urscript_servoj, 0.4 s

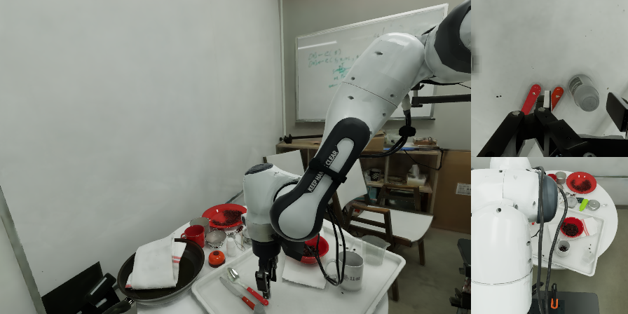R joints -1 49 9 -102 -12 147 5, 621 95 130, -5 0 -100, -18 98 1, 58. Camera 385 552 639, 55 -79 -26, -83 -55 -7
servoj([-0.0130, 0.8529, 0.1590, -1.7738, -0.2036, 2.5657, 0.0938])
rq_move(77)

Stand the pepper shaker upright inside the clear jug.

servoj([0.0354, 0.9303, 0.1420, -1.6964, -0.2130, 2.5903, 0.1390])
rq_move(76)
